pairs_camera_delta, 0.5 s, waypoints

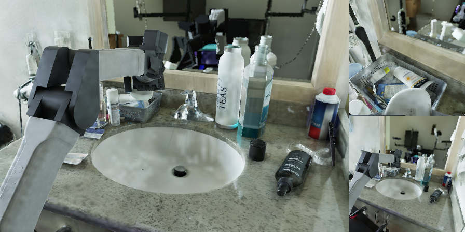R -109 -82 890, -32 -2 95, 95 -9 31, 65. Camera 404, 0 -91 -41

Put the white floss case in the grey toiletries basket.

position x=-12 y=-4 z=+42 rotation rx=+8.4 ry=-10.5 rz=-2.3 grip=-15
